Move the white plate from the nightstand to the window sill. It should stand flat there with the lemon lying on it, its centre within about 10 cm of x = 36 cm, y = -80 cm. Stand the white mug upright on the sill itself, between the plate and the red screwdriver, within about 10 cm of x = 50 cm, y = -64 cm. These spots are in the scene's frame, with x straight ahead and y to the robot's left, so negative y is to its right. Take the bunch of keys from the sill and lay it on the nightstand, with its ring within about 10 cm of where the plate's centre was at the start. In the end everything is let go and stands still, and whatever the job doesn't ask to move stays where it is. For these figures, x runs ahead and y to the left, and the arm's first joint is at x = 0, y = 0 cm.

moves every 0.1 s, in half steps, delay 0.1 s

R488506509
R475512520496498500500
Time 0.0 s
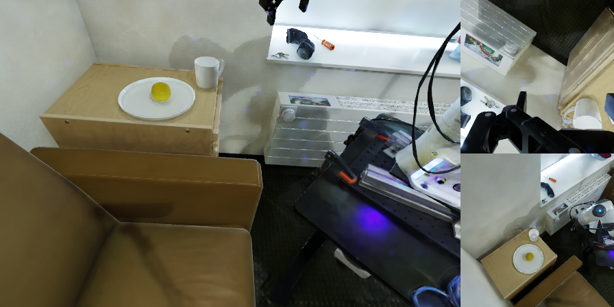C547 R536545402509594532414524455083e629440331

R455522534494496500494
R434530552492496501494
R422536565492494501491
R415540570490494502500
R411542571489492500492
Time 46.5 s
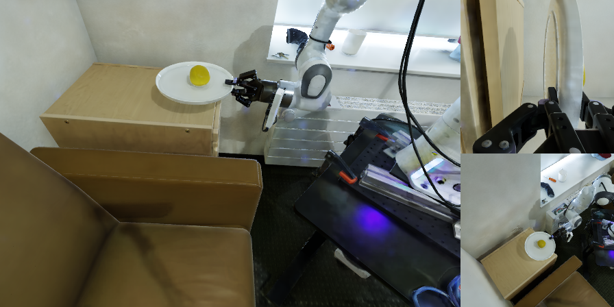C547 R503599424401495509505400499021e590485400

R576392514
R580400513
R583408516499504498490
R585414517
R589420522
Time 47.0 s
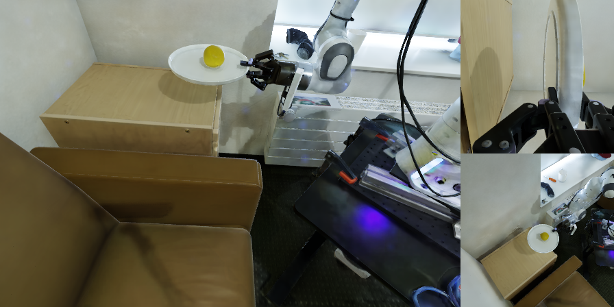C547 R515585428400495509505400499021e599472396

R591424526
R594432529
R595436533
R596444535
R595450537
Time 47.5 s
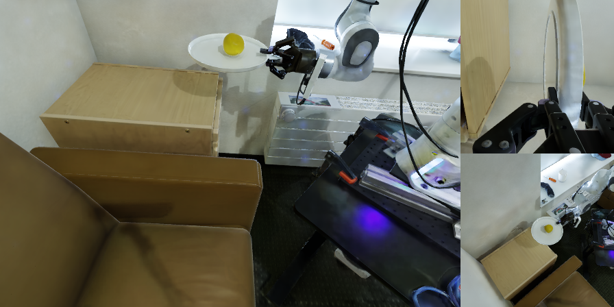C547 R531577433400497509503400499021e608465394

R595456537
R594460540
R594464540
R593464542
R592464547499504503490
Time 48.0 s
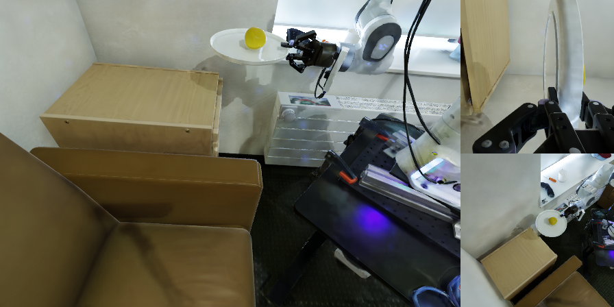C547 R549575439400497509503400499021e616463395

R589464550
R590464552
R590464552
R590466552
R591468554
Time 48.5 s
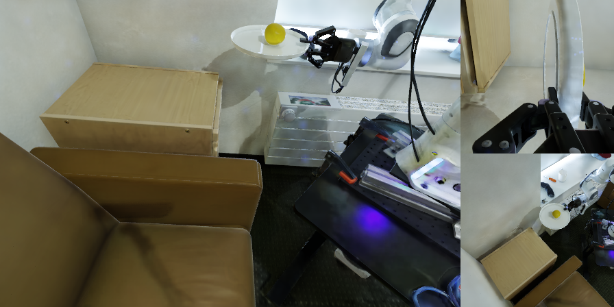C547 R567572447401497510503400499021e623463397

R591472554500504504490
R592476553500506504490
R594480550500506504490
R594482550500506504490
R595484550500506504490
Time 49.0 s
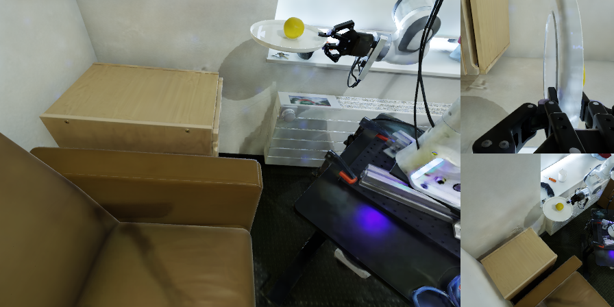C547 R582570454401497513503400499021e630464398

R595484550499508503490
R597486549499508503490
R597486547500510504490
R598486545500510504490
R598486545500512504490
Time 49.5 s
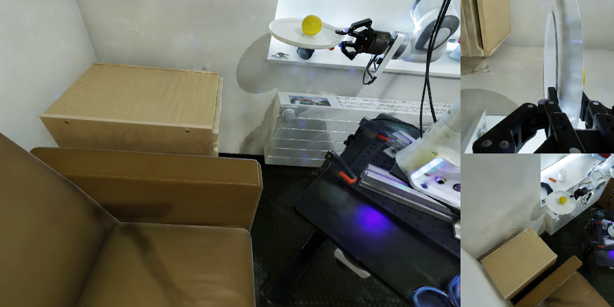C547 R599569460402497518503400499021e636466400

R600488544500514504490
R602488543501514504490
R601488541501516504490
R602488539501516504490
R601490537500520504490
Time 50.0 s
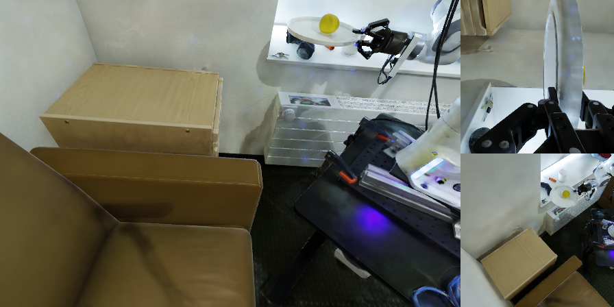C547 R616569466404497527502400499021e643468402

R603490536500520504490
R604490538501524504490
R605490540501526504490
R605490542502530506490
R605490542502534506490
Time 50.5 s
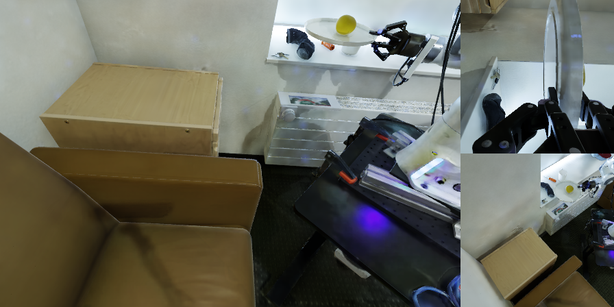C547 R636570470408498540501400499021e650471402

R607490541502536506490
R608492539504540505490
R610494538504542505490
R612496537503546503490
R611500535501548504490
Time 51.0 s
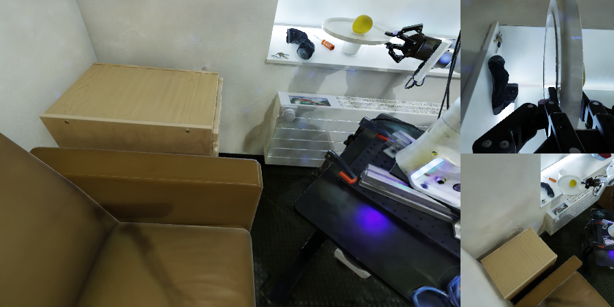C547 R652571474418497557502400498021e656472401

R611502533501550502490
R611504533501552502490
R611504535501554502490
R611502535501554502490
R610502538501554502490
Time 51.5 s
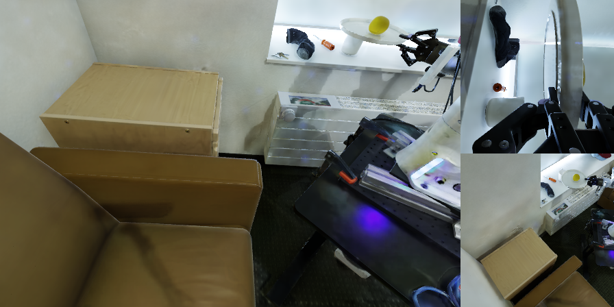C547 R670574478436496577502400497021e660473400

R610502538501554502490
R611502540501554502490
R610502542501554502490
R610502542501554502490
R610504544501552502490
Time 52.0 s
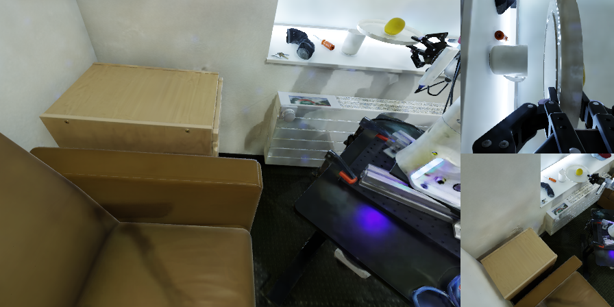C547 R689577486464496593501400496021e662473400

R610504544499552503490
R584500531498538501490
R580498532500534500490
R576496533500532500490
R580496536500532500490
